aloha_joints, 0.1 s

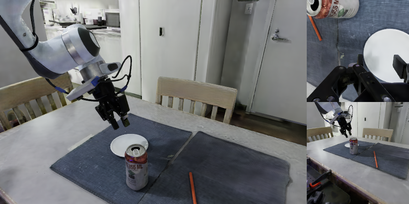R joints 23 23 -7 -119 -35 129 38, 547 63 113, 1 -50 -86, -3 86 -50, 49. Camera 107 -361 487, 75 50 -43, 55 -83 0
[0.407, 0.410, -0.121, -2.071, -0.611, 2.243, 0.668, 0.58]

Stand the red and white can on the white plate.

[0.285, 0.213, -0.113, -2.294, -0.496, 2.410, 0.478, 0.71]
